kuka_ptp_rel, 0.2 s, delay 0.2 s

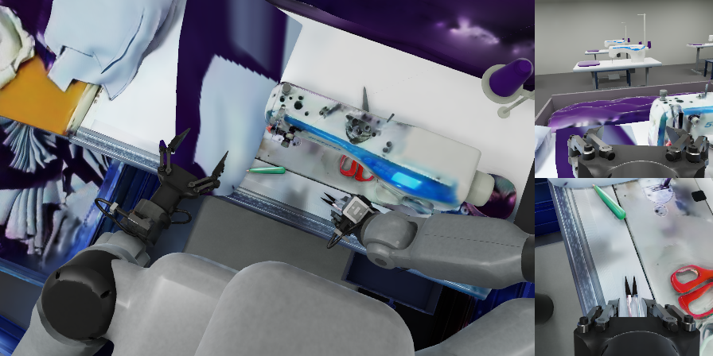R joints 28 51 -117 119 77 -20 23, 302 -88 40, 19 30 -93, 95 -29 11, 33. L joints 126 -74 -38 -137 -9 -3 1, 296 214 254, 95 -16 -25, -17 -98 -3, 89. Camera 110 12 1340, 15 6 -99, 37 -93 0

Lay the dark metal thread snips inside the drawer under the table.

R: PTP_REL {A1 0.14, A2 -0.15, A3 -0.14, A4 0.13, A5 -0.03, A6 -0.01, A7 0.01}
R: GRIP(33.0)
